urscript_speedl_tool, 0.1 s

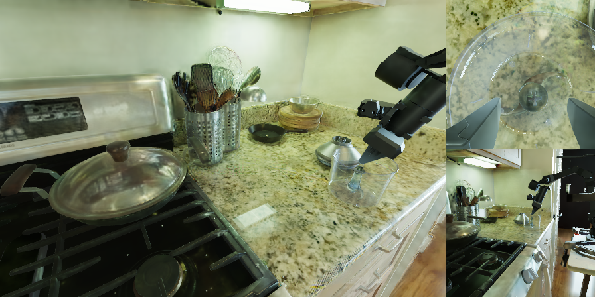R 338 234 426, -27 92 28, 72 0 69, 47. Camera 352, 0 44 90, 100 1 0

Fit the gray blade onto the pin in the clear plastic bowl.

speedl(in_tool([0.007, -0.005, -0.051, 0.00, 0.00, 0.00]), a=5)
rq_move(117)
